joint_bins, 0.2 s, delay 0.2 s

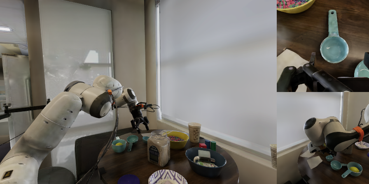R joints 5 37 42 -78 -52 88 -55, 617 270 77, 16 -50 -85, -96 -30 -1, 84. Camera 171 -552 425, 44 89 -7, 90 -44 -2

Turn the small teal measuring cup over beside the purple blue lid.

128 128 128 128 128 128 128 242
